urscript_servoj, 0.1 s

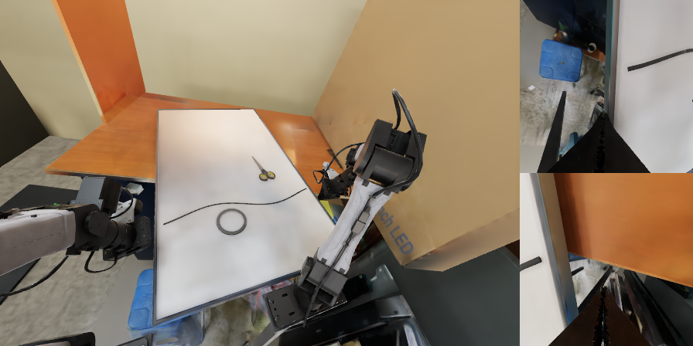R joints -48 119 79 -48 -20 -39, 298 -471 12, 26 21 -94, -11 -96 -24, 3. L joints -9 75 32 -26 17 -18, 241 136 41, 28 -35 -89, 3 -93 38, 0. Camera -77 15 566, 67 -34 -66, -33 -93 16
servoj([-0.8291, 2.0828, 1.3713, -0.8343, -0.3427, -0.6876]) # right
rq_move(248) # right
servoj([-0.1625, 1.3097, 0.5503, -0.4488, 0.2998, -0.3184]) # left
rq_move(255) # left

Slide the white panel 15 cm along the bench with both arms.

servoj([-0.8082, 1.9750, 1.4021, -0.8455, -0.3555, -0.6779]) # right
rq_move(201) # right
servoj([-0.2334, 1.1717, 0.5375, -0.4787, 0.2502, -0.3811]) # left
